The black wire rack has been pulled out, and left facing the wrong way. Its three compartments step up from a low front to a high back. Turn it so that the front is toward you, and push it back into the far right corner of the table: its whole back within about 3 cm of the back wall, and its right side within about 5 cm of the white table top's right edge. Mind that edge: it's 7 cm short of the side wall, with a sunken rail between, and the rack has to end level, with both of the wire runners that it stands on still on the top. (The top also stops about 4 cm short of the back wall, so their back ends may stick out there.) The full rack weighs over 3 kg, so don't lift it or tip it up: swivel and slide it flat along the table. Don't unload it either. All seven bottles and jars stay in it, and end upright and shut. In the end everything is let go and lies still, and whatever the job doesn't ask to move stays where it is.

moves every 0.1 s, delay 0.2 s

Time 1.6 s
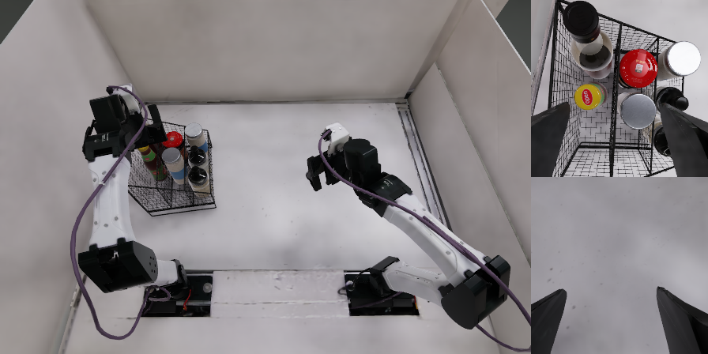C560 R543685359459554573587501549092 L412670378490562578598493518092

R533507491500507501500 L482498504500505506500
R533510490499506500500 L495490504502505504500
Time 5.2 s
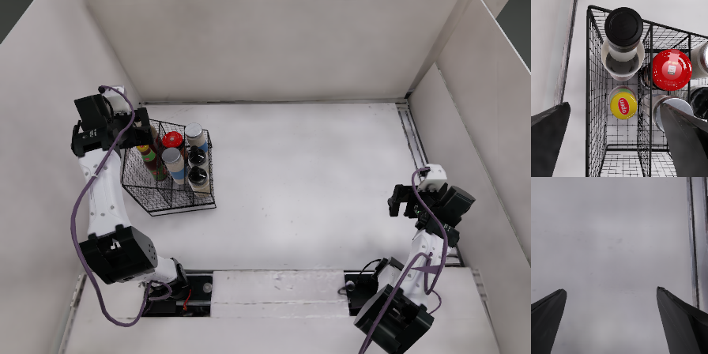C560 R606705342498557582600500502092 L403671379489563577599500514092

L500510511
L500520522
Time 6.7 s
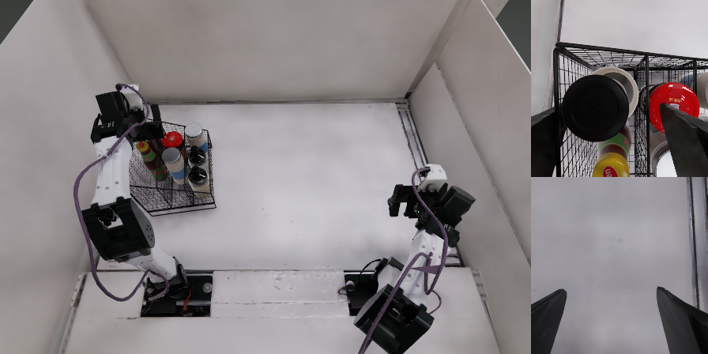C560 R606705342498557582600500502092 L405683394491564576599500511092

L578503518502520491500
L571502514501519490500
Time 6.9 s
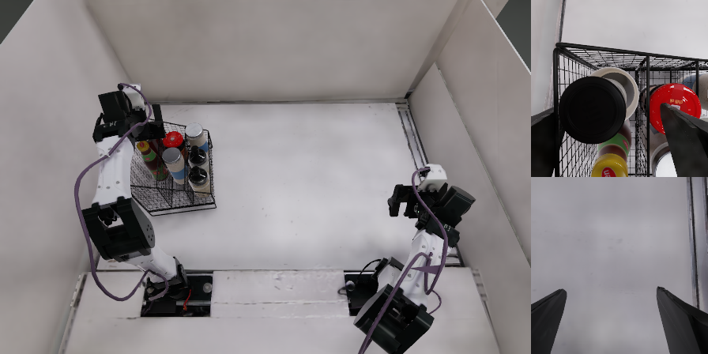C560 R606705342498557582600500502092 L406684394490564576599502511092

L573501513501520489500
L571501511500520489500
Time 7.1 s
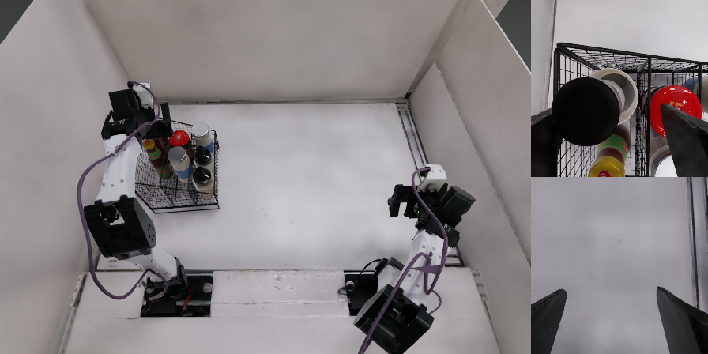C560 R606705342498557582600500502092 L414684397494563577600503506092

L575501511500521490500
L582500510500524490500
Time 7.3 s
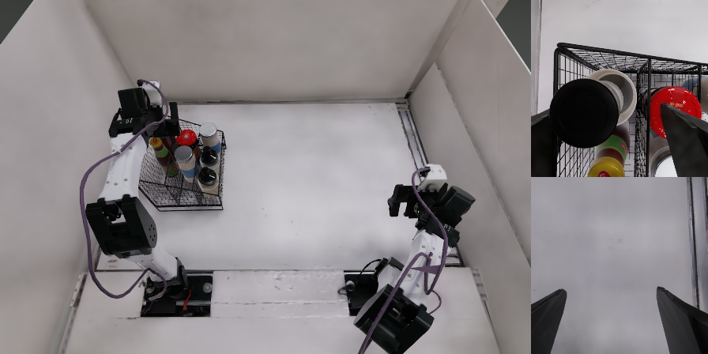C560 R606705342498557582600500502092 L419684399497563577600503502092

L574500507500522490500
L574500504499522489500
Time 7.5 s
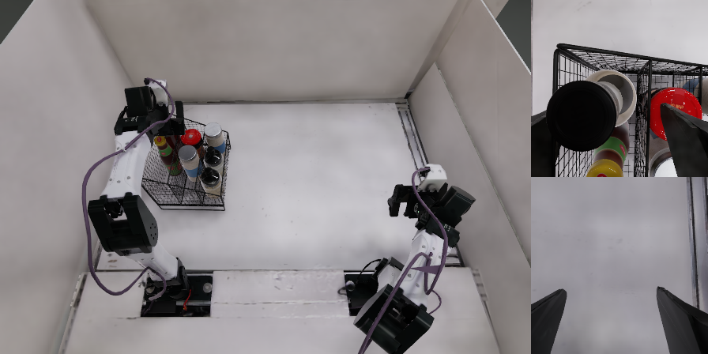C560 R606705342498557582600500502092 L423684401500563577600504498092

L576500502499522489500
L580499502498523490500
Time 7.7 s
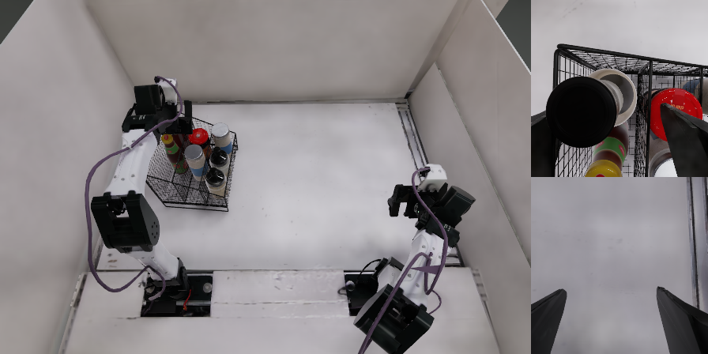C560 R606705342498557582600500502092 L430685402505563577600503491092

L583499501498524490500
L573498498498521490500
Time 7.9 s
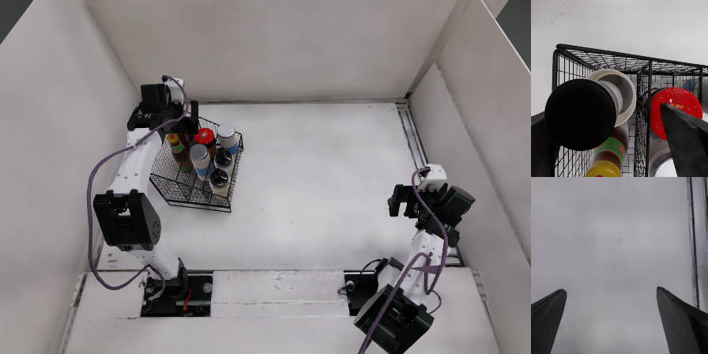C560 R606705342498557582600500502092 L434685403508564577599503487092

L575498495498522489500
L577498492498523489500
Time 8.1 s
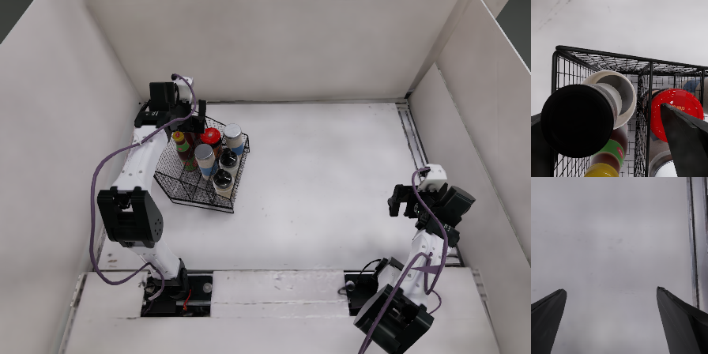C560 R606705342498557582600500502092 L441685404512564576598504481092

L578498492498523490500
L584498489497525490500
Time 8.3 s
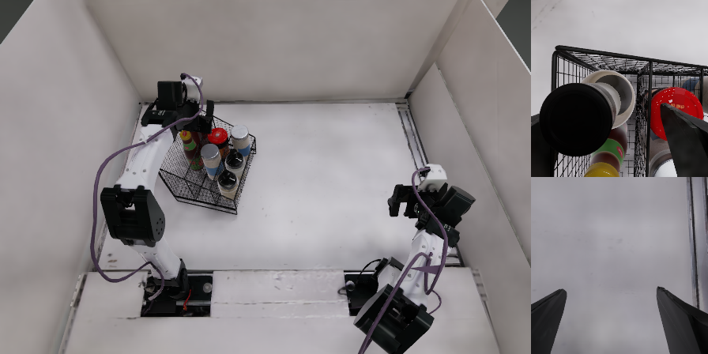C560 R606705342498557582600500502092 L446685405516564575597503476092

L574497488497522490500
L577497485497523490500
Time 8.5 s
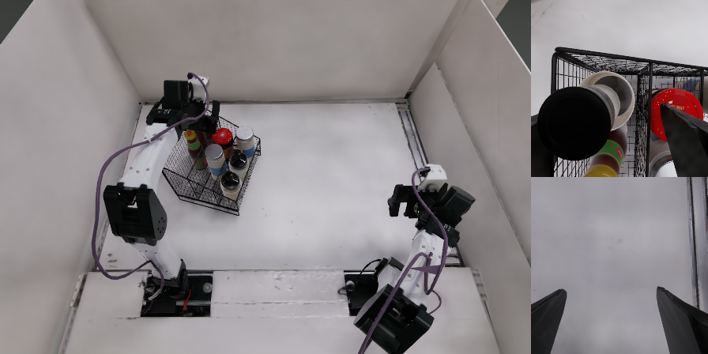C560 R606705342498557582600500502092 L452685405520564574596504472092

L575497483497523490500
L578497481497524490500
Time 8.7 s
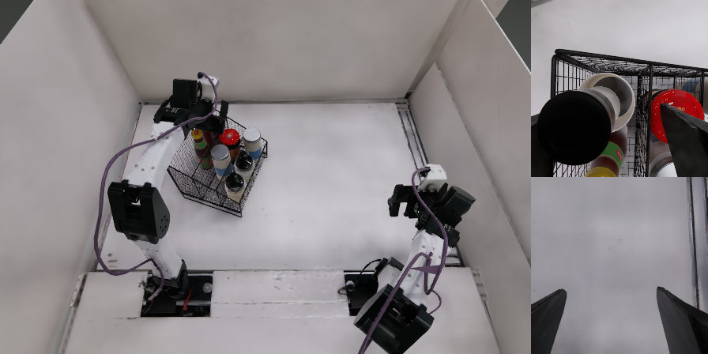C560 R606705342498557582600500502092 L458685405525564573594503466092

L584496478496526490500
L573496479496523490500
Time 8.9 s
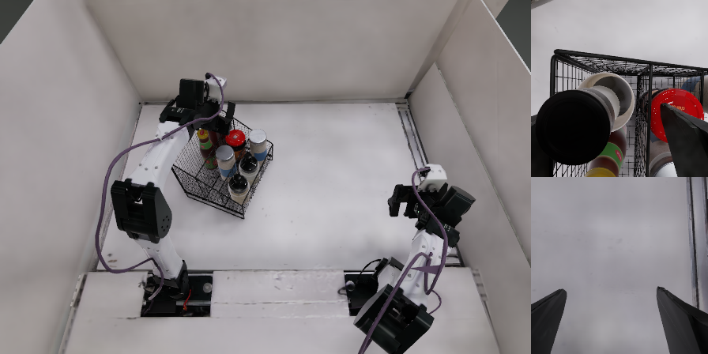C560 R606705342498557582600500502092 L463685405528564571592503461092

L573496477496523490500
L574496473496524490500
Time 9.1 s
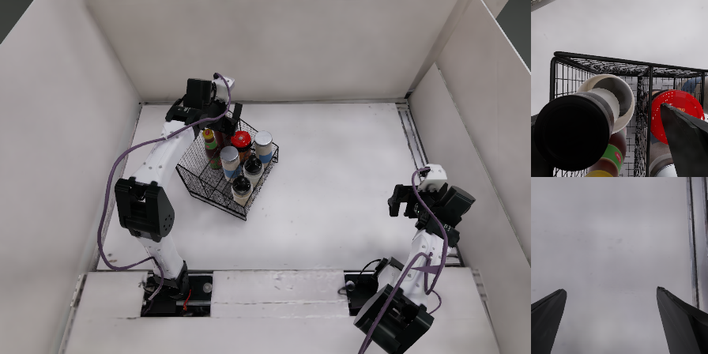C560 R606705342498557582600500502092 L470686404532564570590503456092

L578496472496525491500
L569496474496523491500
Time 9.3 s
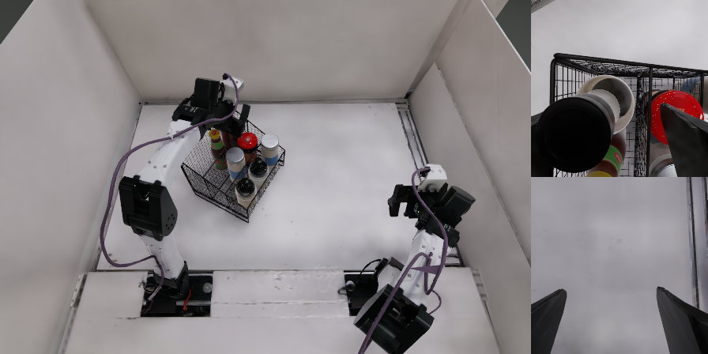C560 R606705342498557582600500502092 L475685403536564568587503451092

L570496472495524491500
L573496467495525491500
